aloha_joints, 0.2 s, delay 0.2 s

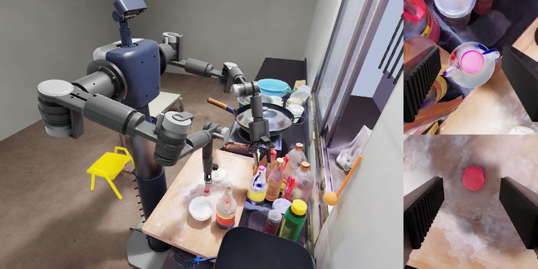R joints -17 94 -11 -70 77 75 51, 384 -64 78, 0 1 -100, 44 -90 0, 51. L joints 7 94 -3 -61 -74 66 -17, 633 -15 252, 28 -32 -91, -76 -65 -1, 55. Camera 628 -815 920, -28 78 -56, 94 34 0
[0.124, 1.643, -0.055, -1.064, -1.296, 1.151, -0.297, 0.74, -0.296, 1.632, -0.199, -1.227, 1.345, 1.302, 0.895, 0.68]

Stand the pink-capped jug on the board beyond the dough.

[0.156, 1.642, -0.038, -1.052, -1.282, 1.121, -0.291, 0.54, -0.296, 1.632, -0.199, -1.227, 1.345, 1.302, 0.895, 0.69]
